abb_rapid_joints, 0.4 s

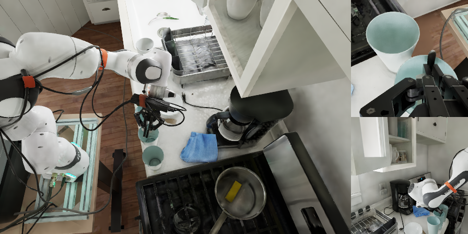R joints 14 -1 13 -132 -30 93 -32, 371 40 138, -25 -67 -69, -94 33 2, 9. Camera 457 -324 1017, 4 45 -89, 100 -7 1
MoveAbsJ [14.0,-1.2,12.6,-131.5,-29.8,93.0,-31.7], vmax, fine, tool0;
g_MoveTo 9.2;

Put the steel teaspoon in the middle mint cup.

MoveAbsJ [13.9,-0.1,12.5,-132.3,-30.3,95.5,-29.6], vmax, fine, tool0;
g_MoveTo 0.2;
